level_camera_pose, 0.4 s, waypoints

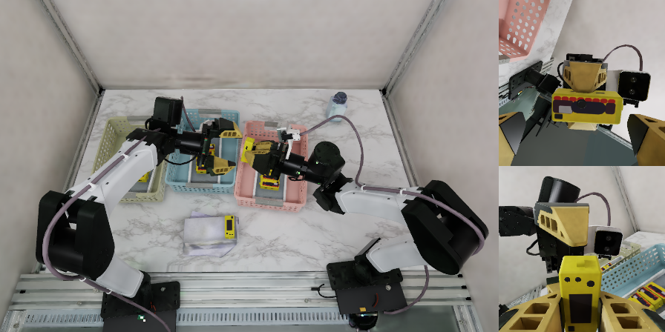R 8 611 402, -95 -7 30, 24 44 86, 25. L -26 610 405, 97 23 -2, 22 -87 44, 81. Camera 856, 1 86 51, 100 -1 0
R502653351405493530524544586025 L493652351597523498522413544081

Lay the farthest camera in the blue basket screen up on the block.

R501658340409520536541554574017 L479651354594531514529405516082
